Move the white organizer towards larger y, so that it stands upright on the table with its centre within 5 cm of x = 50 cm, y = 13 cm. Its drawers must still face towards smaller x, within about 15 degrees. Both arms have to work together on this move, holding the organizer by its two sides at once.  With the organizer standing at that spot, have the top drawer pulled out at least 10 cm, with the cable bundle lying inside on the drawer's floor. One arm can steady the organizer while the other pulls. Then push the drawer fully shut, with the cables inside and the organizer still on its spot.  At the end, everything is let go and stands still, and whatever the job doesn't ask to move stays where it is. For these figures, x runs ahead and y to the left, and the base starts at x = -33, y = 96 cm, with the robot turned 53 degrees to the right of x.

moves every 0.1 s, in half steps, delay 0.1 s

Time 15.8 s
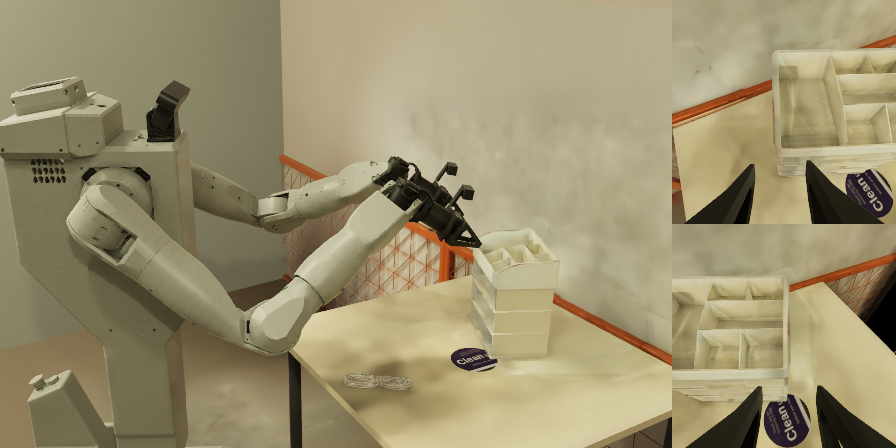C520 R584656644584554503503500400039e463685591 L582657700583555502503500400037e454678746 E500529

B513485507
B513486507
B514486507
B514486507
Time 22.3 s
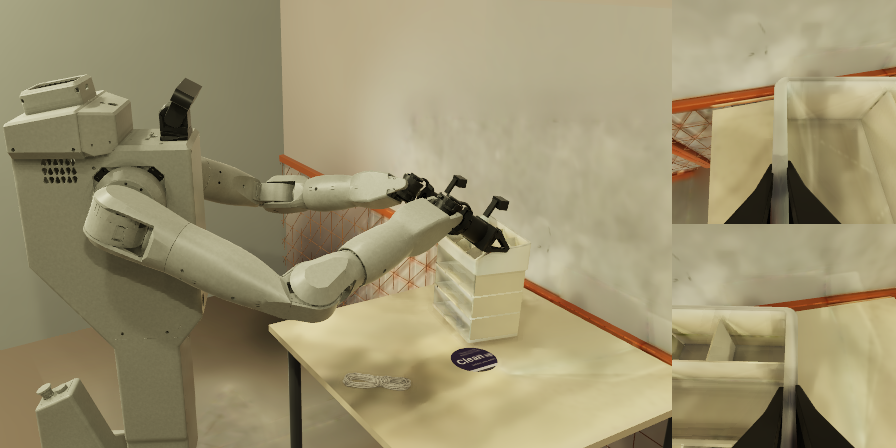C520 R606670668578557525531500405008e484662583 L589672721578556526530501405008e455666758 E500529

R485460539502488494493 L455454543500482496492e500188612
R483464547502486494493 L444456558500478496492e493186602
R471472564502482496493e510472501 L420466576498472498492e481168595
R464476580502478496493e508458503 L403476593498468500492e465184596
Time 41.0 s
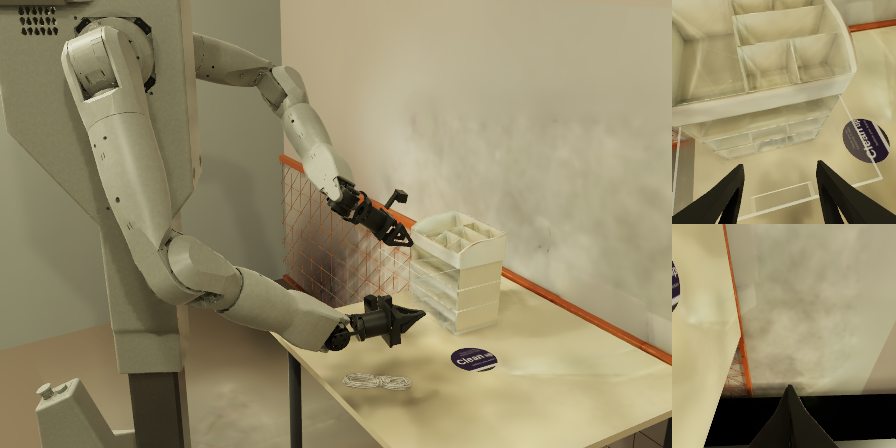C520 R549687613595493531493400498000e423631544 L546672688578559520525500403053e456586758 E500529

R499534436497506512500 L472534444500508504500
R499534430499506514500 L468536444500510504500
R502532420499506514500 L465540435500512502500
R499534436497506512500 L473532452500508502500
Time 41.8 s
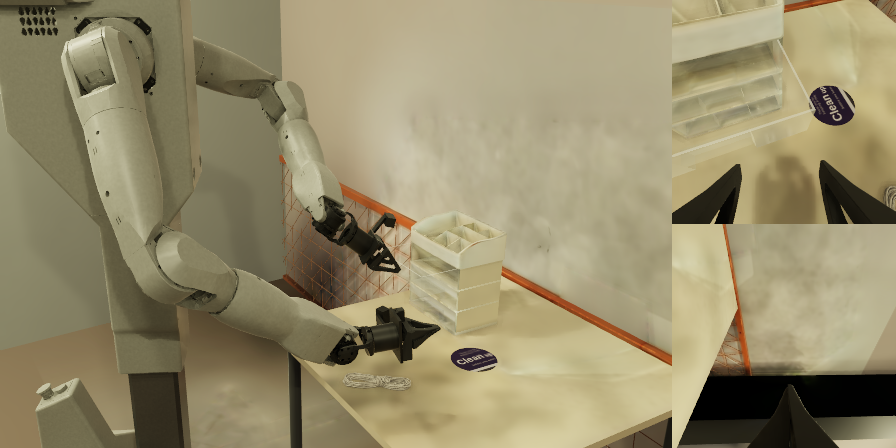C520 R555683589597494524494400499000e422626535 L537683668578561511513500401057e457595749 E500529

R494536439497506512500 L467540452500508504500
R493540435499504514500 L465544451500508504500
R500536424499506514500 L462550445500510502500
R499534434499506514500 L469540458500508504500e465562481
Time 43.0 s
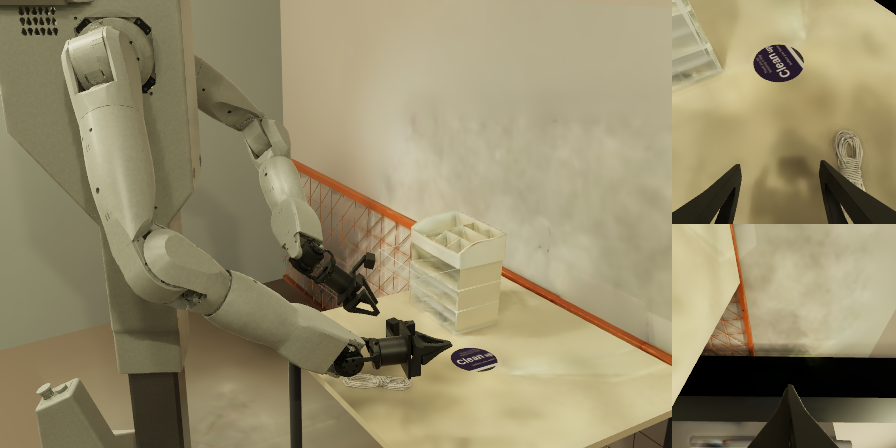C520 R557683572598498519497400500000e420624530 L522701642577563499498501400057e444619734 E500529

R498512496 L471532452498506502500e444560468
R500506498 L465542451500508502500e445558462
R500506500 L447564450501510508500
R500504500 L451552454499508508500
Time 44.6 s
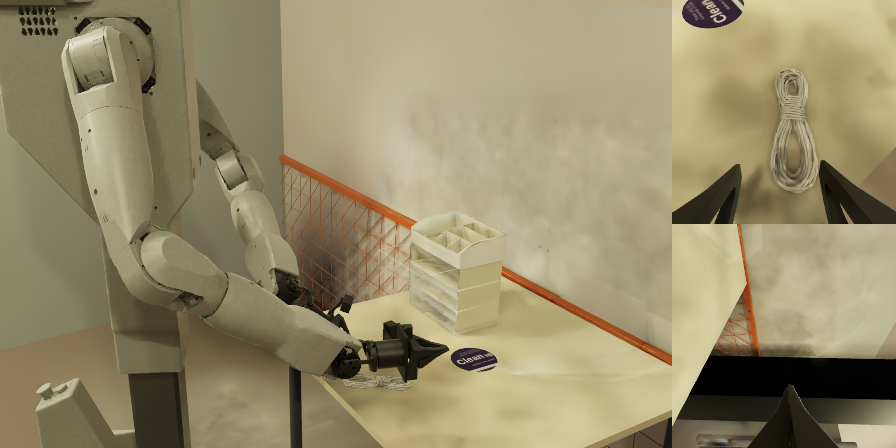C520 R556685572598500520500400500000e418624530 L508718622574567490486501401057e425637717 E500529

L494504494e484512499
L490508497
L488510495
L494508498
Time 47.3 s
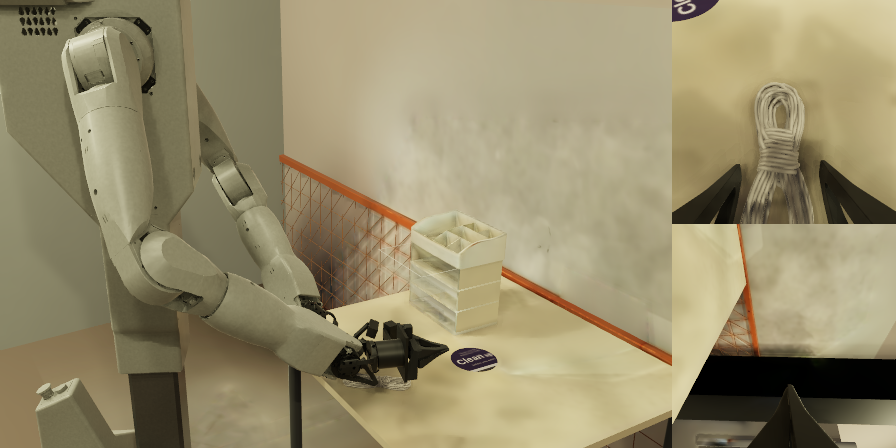C520 R556685572598500520499400500000e418625530 L523731616574567491487500401057e427638695 E500529

L512514499
L512514501
L510510501
L508504501500498500460
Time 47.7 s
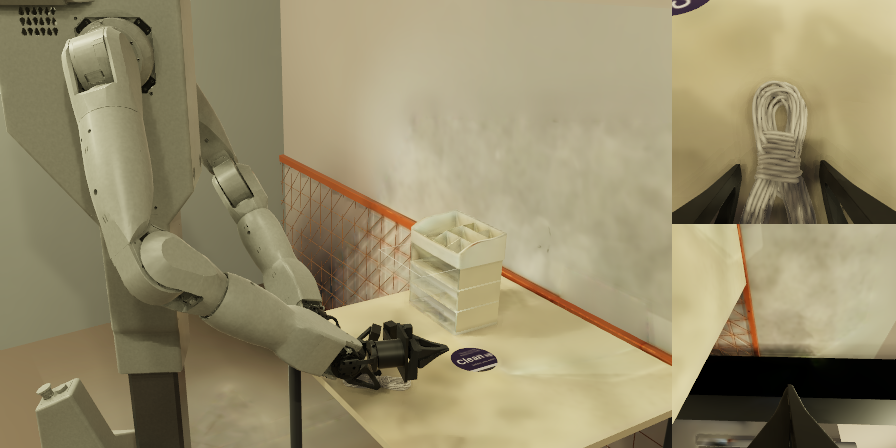C520 R556685572598500520499400500000e418625530 L524734615574567491487500401057e427638692 E500529

L506504504500500500460
L504504502500500500460
R500504498 L502502502500500500466
L502502500500500500466
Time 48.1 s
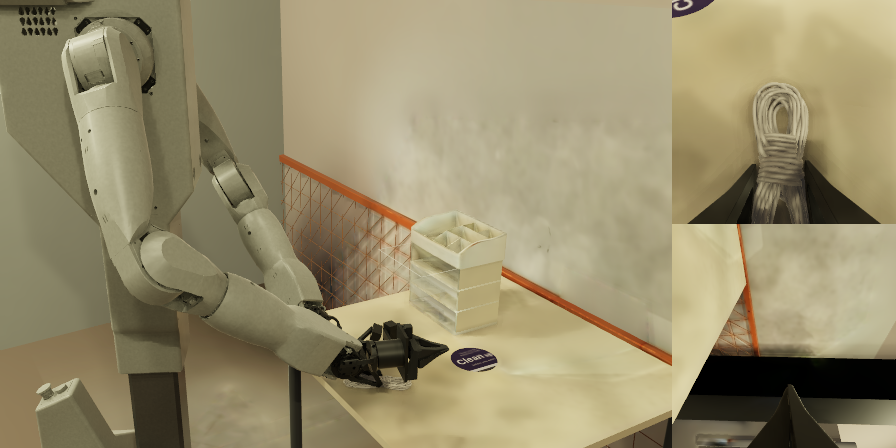C520 R556685572598500520499400500000e418625530 L525734616574567492488501401035e427637691 E500529

L502504500500500500466
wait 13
L504468504500502500490
L505432510500504500490
L512402525498510498490
L523396548500514496490
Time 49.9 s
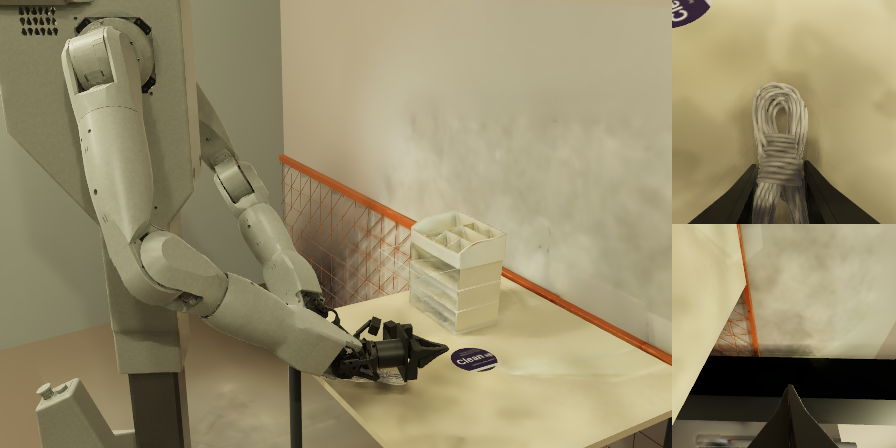C520 R556685572598500520499400500000e418625530 L523726613572568488484499401034e428637698 E500529

L527392564502516496490
L527390568502518496490e502484612
L525386564500520496490e497482602
L518392557500520498490
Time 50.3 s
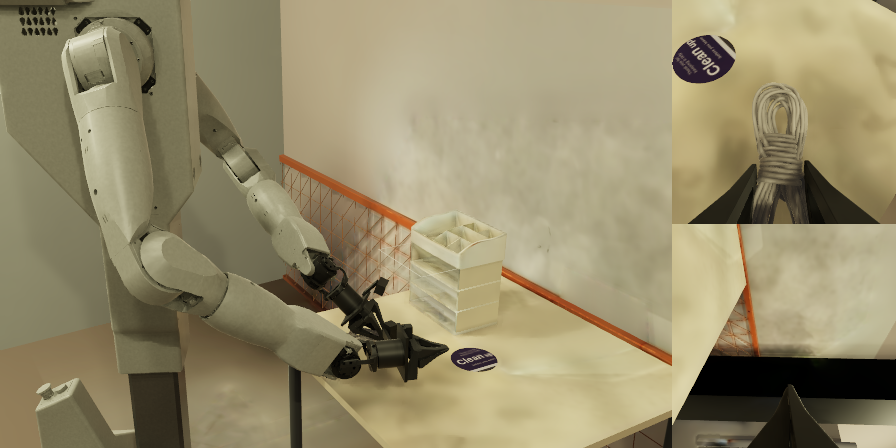C520 R556685572598500520499400500000e418625530 L528704624571567479472500404034e431633720 E500529

L508410557502522500490
L521410564502520498490
L536420579502522494490
L540436587500522494490e508452587
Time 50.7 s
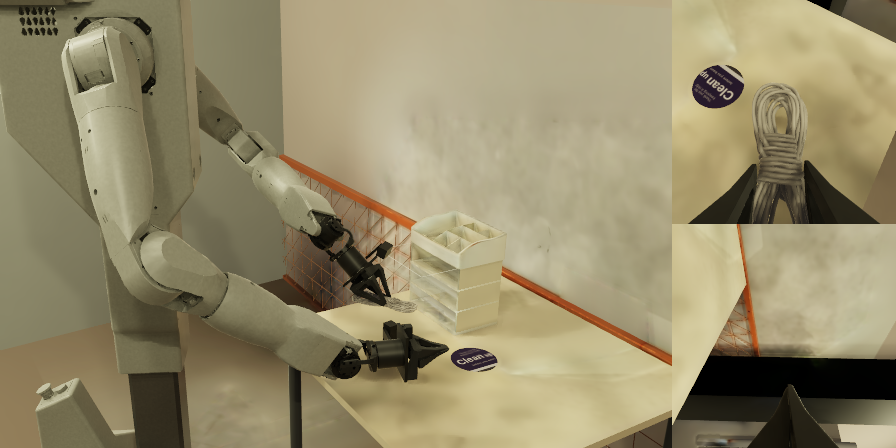C520 R556685572598500520499400500000e418625530 L529686632565568467456499410034e433626737 E500529

L537464593502520496490e500458576
L534482589504518496490
L523496572504518498490
L527498572502518498490
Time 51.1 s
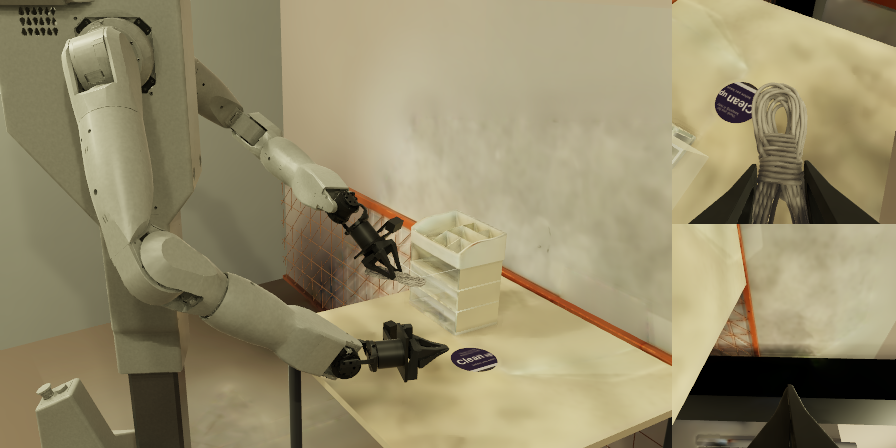C520 R556685572598500520499400500000e418625530 L535679648560568457442499418034e435617752 E500529

L535494575502518496490
L541490577502514494490
L540494585502514496490e500472534
L534498583502518496490e498476530
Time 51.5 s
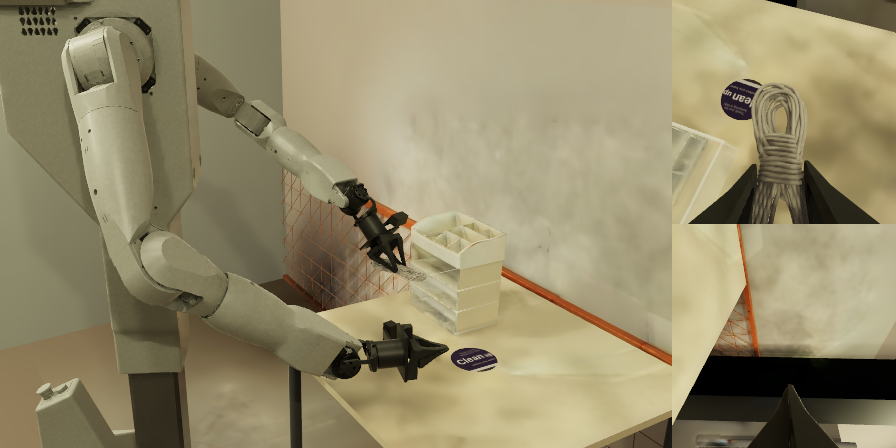C520 R556685572598500520499400500000e418625530 L538679657553568449432498426034e436610759 E500529

L533500575502516496490
L535500577502516496490
L535496575500518496490
L535494571500516496490
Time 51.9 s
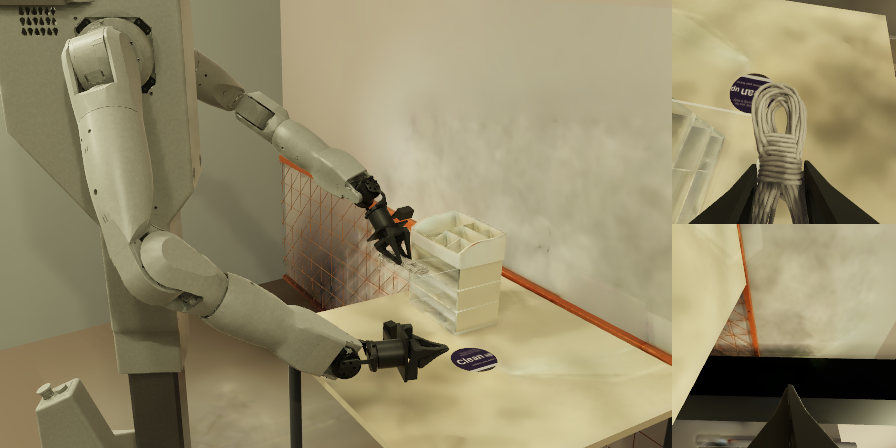C520 R556685572598500520499400500000e418625530 L543680671545568442422498437034e436605763 E500529

L528494552502508496490
L523496540502506496490
L514498529500508498490
L516500529500508498490
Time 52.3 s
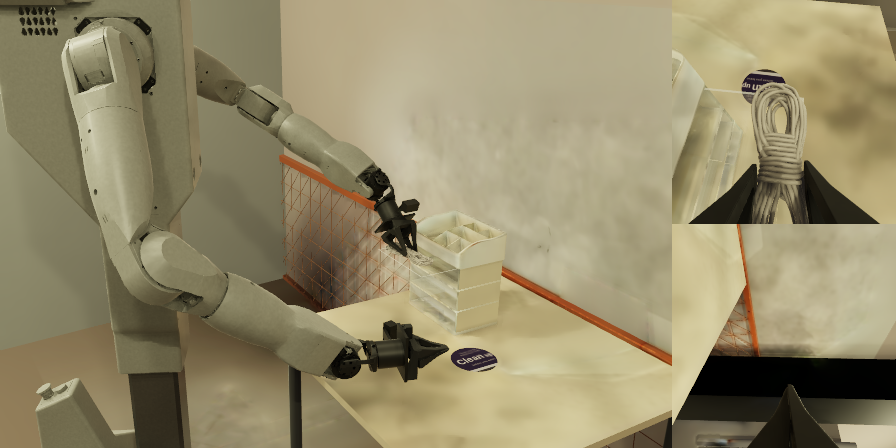C520 R556685572598500520499400500000e418625530 L547679683540567438417498445034e438601766 E500529

L516500527502506498490
L516498523502506496490
L513496517500504496490
L511498515500504498490e500506498
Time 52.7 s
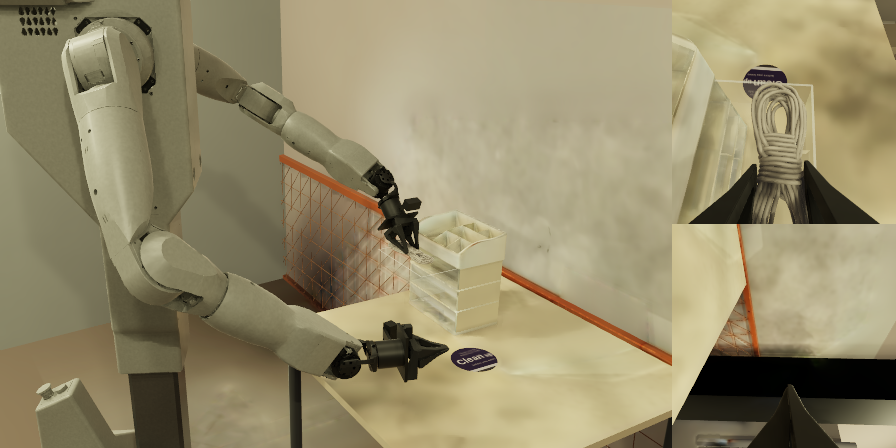C520 R556685572598500520499400500000e418625530 L549679687537568436414499449034e439599766 E500529

L509500515
L511502515500502498490
L505504510498504498490
L506502504
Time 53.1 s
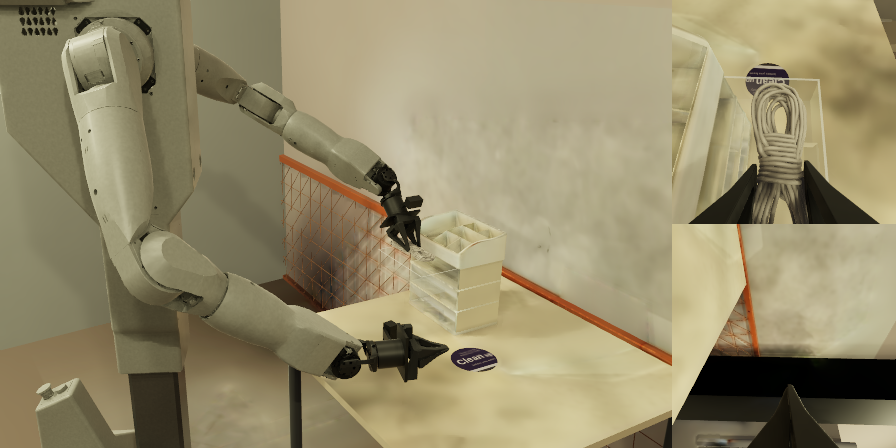C520 R556685572598500520499400500000e418625530 L550679690535568435413498451034e439600766 E500529

L506500500
L506498496
L506498496
L504498496
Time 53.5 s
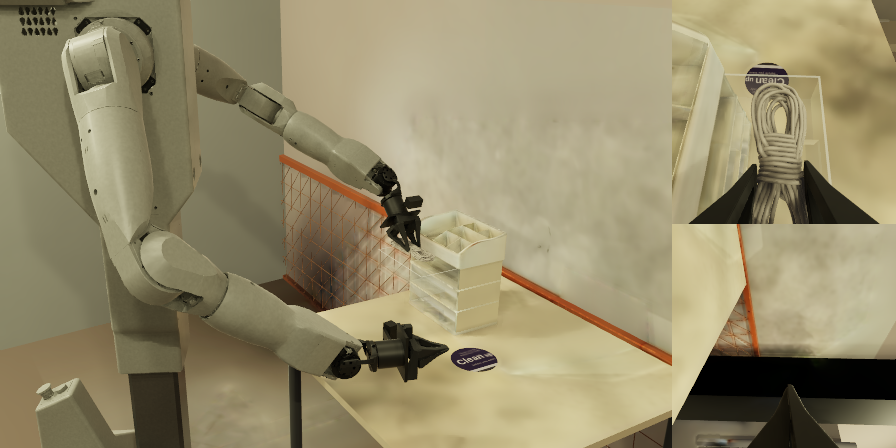C520 R556685572598500520499400500000e418625530 L550679691535567435412498452034e439600766 E500529

L504498498
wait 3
L508526495
L517550489
L511572487
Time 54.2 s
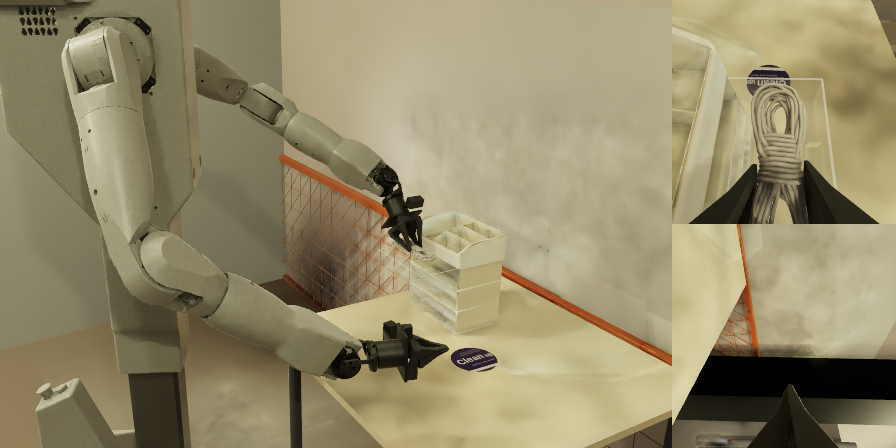C520 R556685572598500520499400500000e418625530 L553680691536567434412500452034e440600764 E500529

L501576484
L495570490
L492566495
L494550498
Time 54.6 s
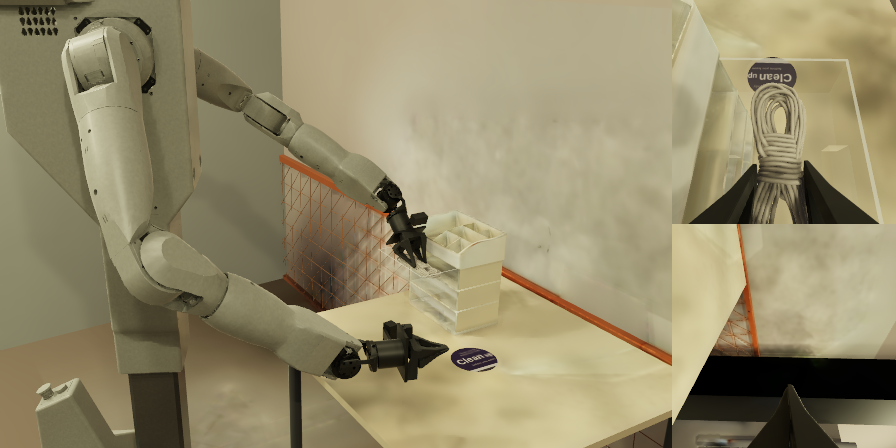C520 R556685572598500520499400500000e418625530 L555690689536566435412500452034e443605757 E500529

L494540498
L500518498500502500514
L500514498502500500512
L494512494502500500510
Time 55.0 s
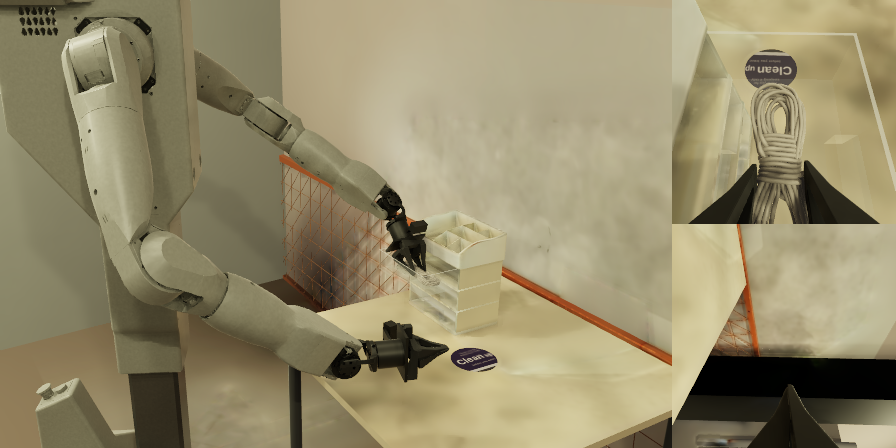C520 R556685572598500520499400500000e418625530 L555696690536566434412500452038e444607753 E500529

L492512497
L492512499
L492510499
L494510502
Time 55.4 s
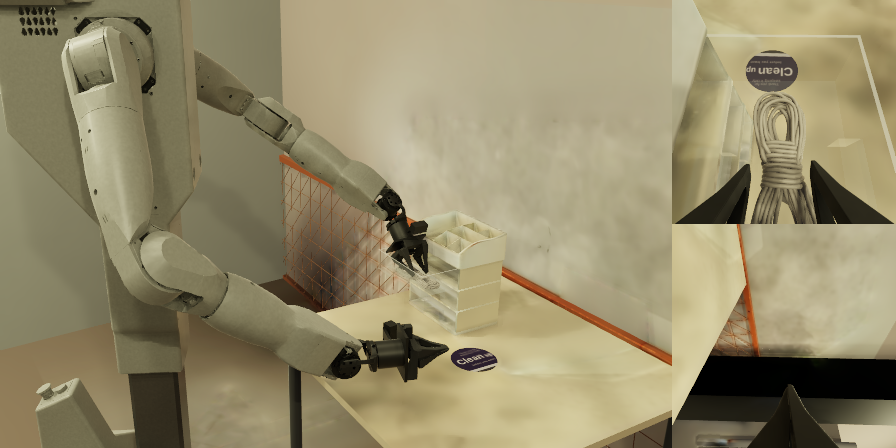C520 R556685572598500520499400500000e418625530 L555696689536566435412501452044e444607753 E500529

R494504530 L494486504
R488506559500496500500 L491464507
R484510579500492500500 L491448509e481488537
R487510565502494502500 L497462516e484496527
R490508559502496502500 L496464522
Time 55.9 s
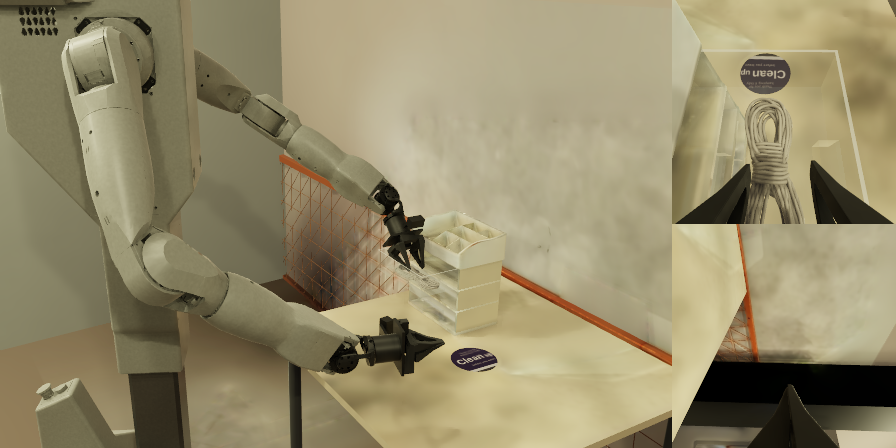C520 R554686581598500522500400501000e418626532 L553690689535567434412500453043e442606758 E500529

R487506563500494500500 L486464521
R485508571500494500500 L488452523
R490508553 L496468526
R490506561500494500500 L492470529
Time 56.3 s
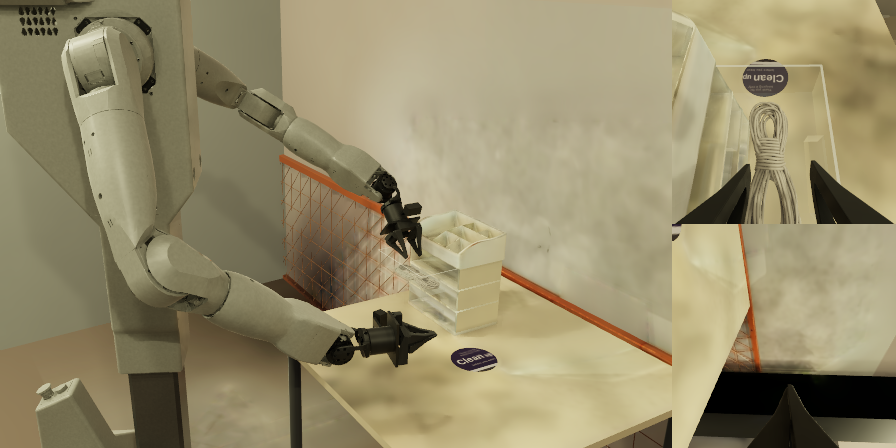C520 R552687592597500525500400500000e419628535 L550683691534567434411500454043e439602764 E500529

R487506567500494500500 L484462531
R487506573500494500500 L480454531
R490504555 L490468533
R490504561500496500500 L487470537
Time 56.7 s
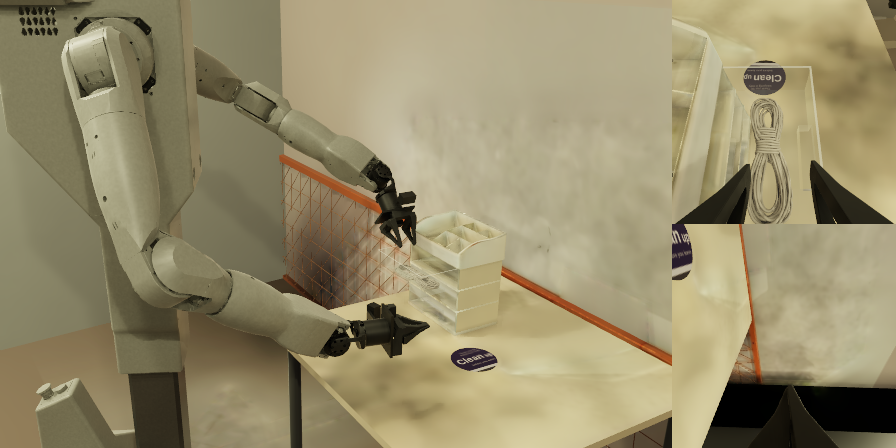C520 R550688602596500528500400501000e419630539 L547677695534567434411500454043e435599769 E500529

R489504565500494500500 L479466537
R487504573500494500500 L473460538
R490504555e498518528 L483472537
R490504559500496500500 L494490526e483500513
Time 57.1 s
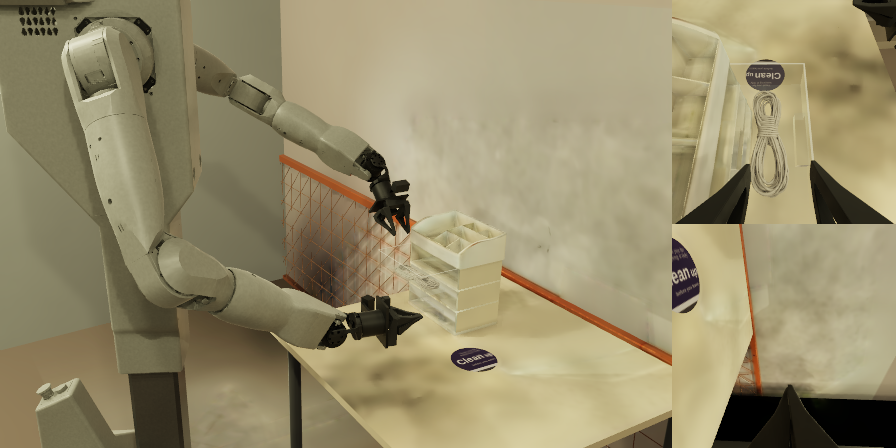C520 R547689614595500532500400501000e420632543 L543671700535567434411500454043e430595776 E500529

R485508567500494500500 L501498508e494510500
R484510575500494500500 L502500494
R488508557 L494508494
R490504559502494500500 L496508496
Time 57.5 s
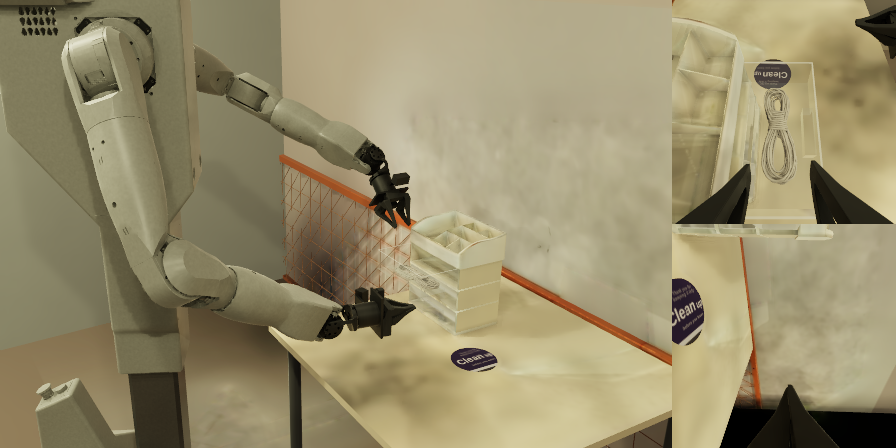C520 R544689629593500536500400500000e420635549 L543668705536567435412501452043e428594778 E500529

R489504565500494500500
R489506569500494500500
R494502554
R490504559500496500500
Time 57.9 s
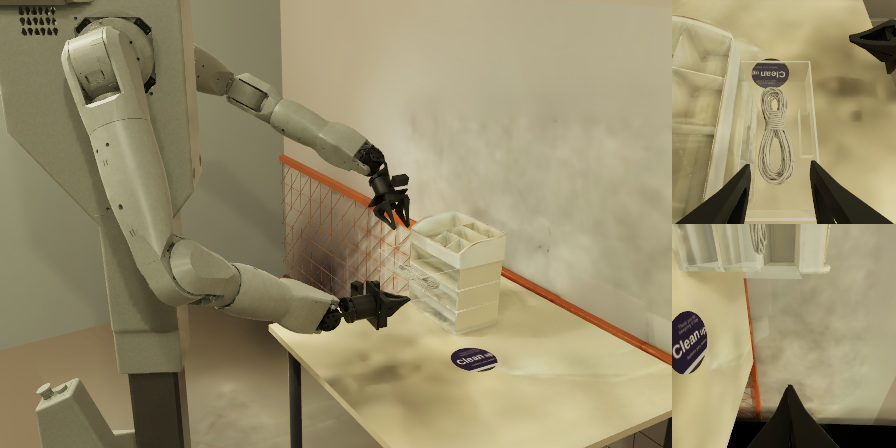C520 R542690638592500539500400500000e421637554 L543668704536567435412501452043e428594778 E500529

R487506565500494500500
R487508573500494500500
R492504556
R492502560500496500500
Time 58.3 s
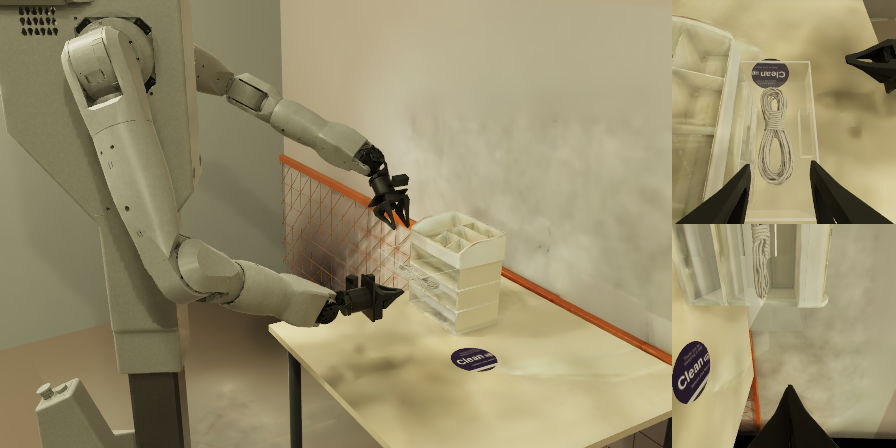C520 R539690652590500543500400499000e423639561 L543668704536567435412501452043e428594778 E500529

R489504565500496500500
R489508571500496500500
R486506579500496500500
R488504577500496500500
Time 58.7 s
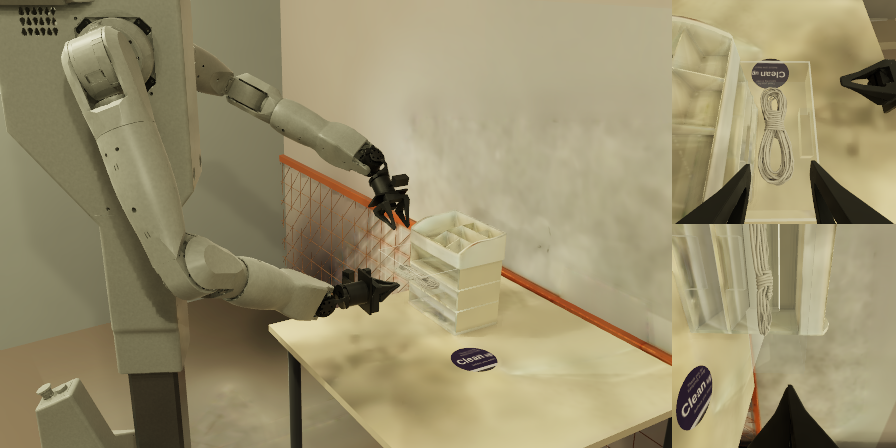C520 R538691662590500545500400500000e424640567 L543668704536567435412501452043e428595778 E500529

R491502566
R497502540
R498502532500498500500
R498506526
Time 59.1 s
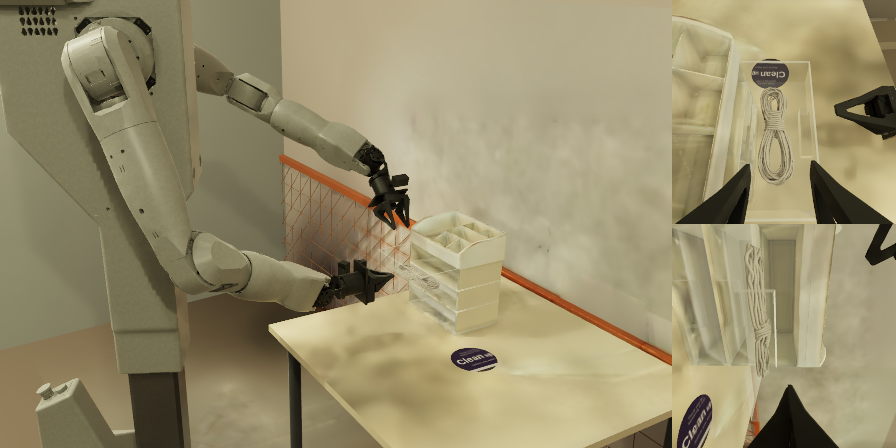C520 R535691676588499547500400499000e425641577 L543668704536567435412501452043e428595778 E500529

R498506526
R498504526
R496502524
R499502520
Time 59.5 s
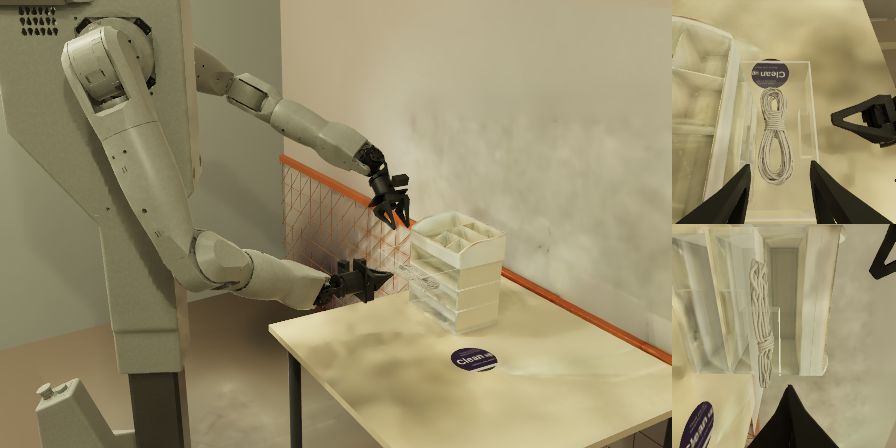C520 R535691680588500547500400499000e426642580 L543668704536567435412501452043e428595778 E500529

R499504516
R499506514
R499504516
R499502512
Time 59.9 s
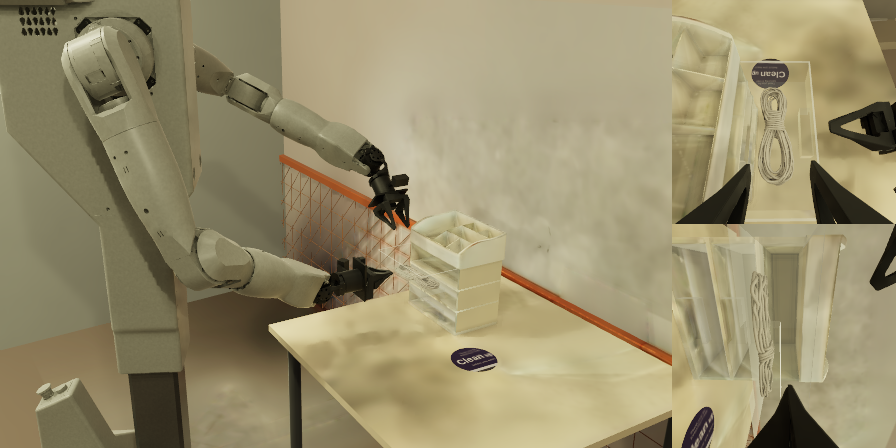C520 R535692683588500547500400499000e426642582 L543668704536567435412501452043e428595778 E500529

R500500506
hold
hold
R502504498
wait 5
R520500503
R540500507
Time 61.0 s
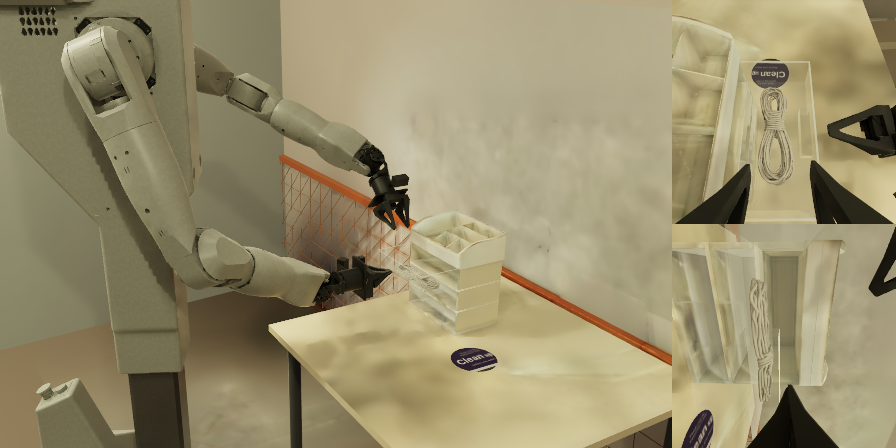C520 R535692684588500547500400500000e427642584 L543668704536567435412501452043e428595778 E500529

R555496516
R562490525
R566492535
R567492539
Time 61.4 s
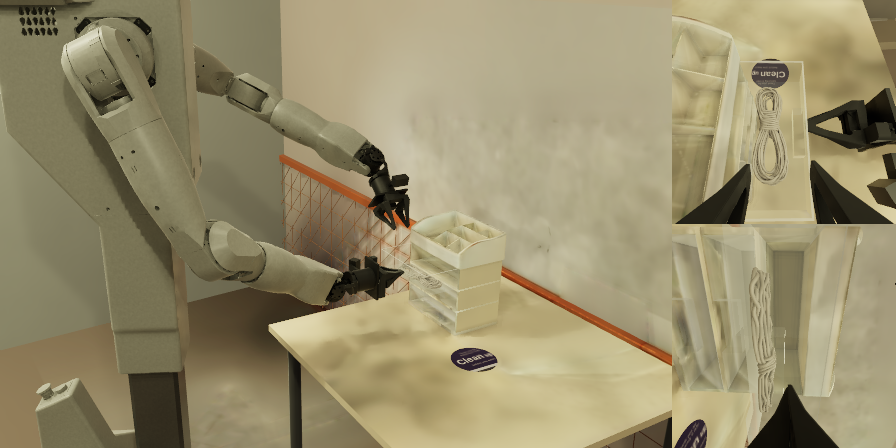C520 R544693686588501548500400501000e432639591 L543668704536567435412501452043e428595778 E500529

R571492541
R571492541
R565492539
R560492536
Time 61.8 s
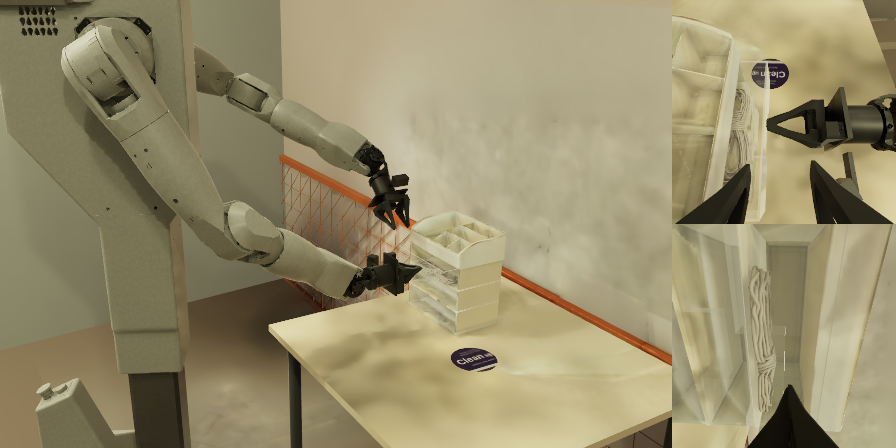C520 R556693692588501548500400501000e439635604 L543668704536567435412501452043e428595778 E500529

R548492532
R538494527
R530494522
R524494522
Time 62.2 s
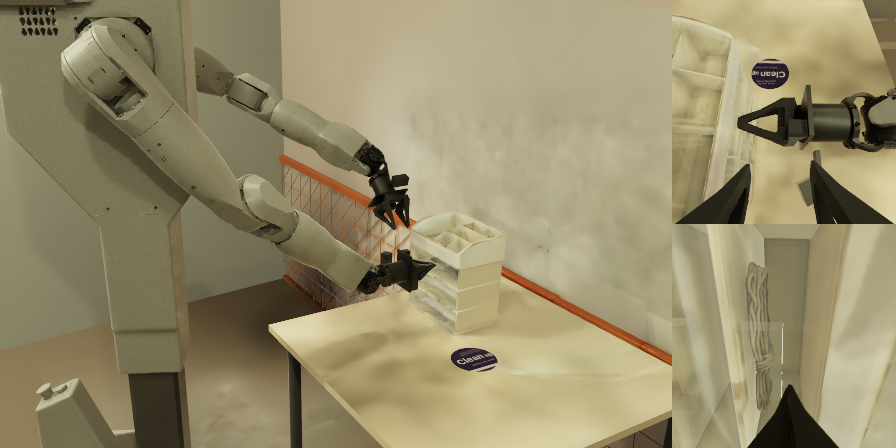C520 R566692697588501547500400501000e446625624 L543668704536567435412501452043e428595778 E500529

R517496513 L500504502
R509496511e505518488
R480498495502498500514e484572389
R462500471502498498508
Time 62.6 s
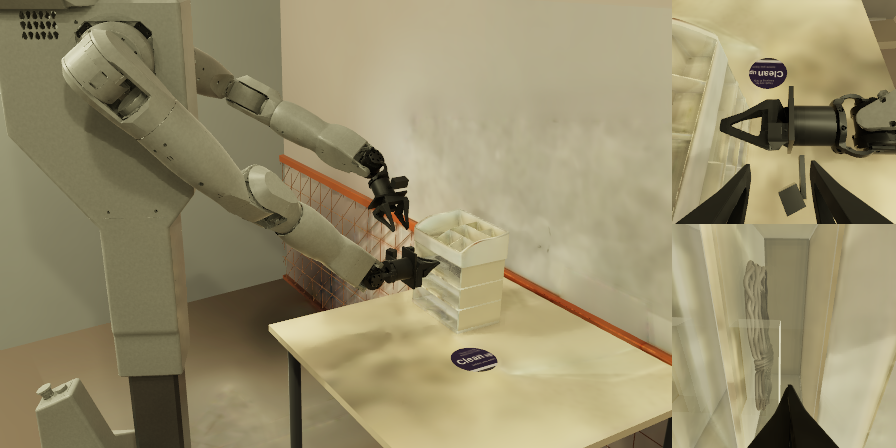C520 R569690700588501547501400501001e447624628 L542669703535567435412500453043e428596778 E500529

R457512459500500500506e473564382
R455518461498500502518e473550402
R462516465500500502520
R476508476500502502512
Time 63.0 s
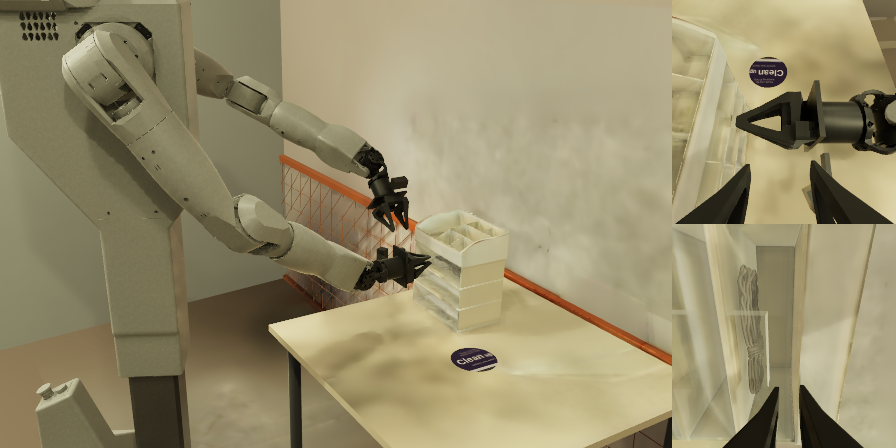C520 R562690696588500548500400500020e444633609 L542670704535567435412500453043e428597778 E500529

R481500489
R482496497
R484502493
R485506489
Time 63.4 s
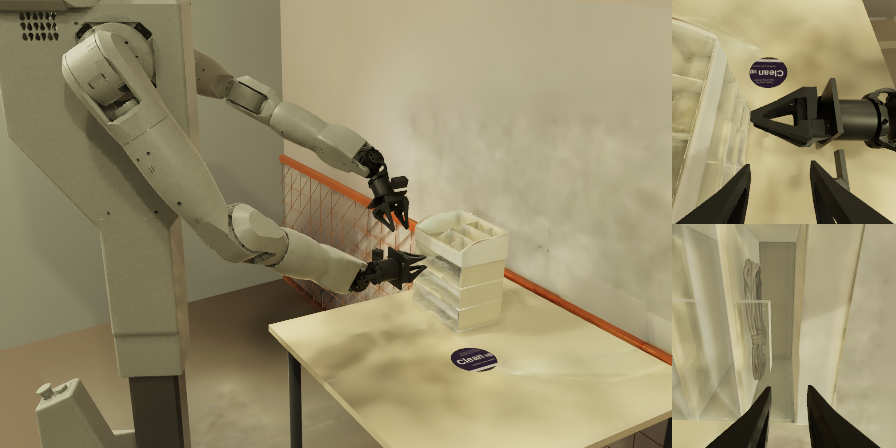C520 R558688694588499547499400500026e442636603 L542669704535567435412500453043e428597778 E500529

R485510487
R485508487
R491508491
R494508498
